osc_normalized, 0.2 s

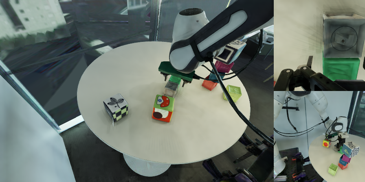R 634 -1 36, 6 -10 -99, 88 47 0, 87. Camera 316 435 504, 58 -37 -72, -55 -84 -1

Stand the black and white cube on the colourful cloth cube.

[0.000, -0.002, 0.250, 0.002, -0.004, 0.000, -0.99]
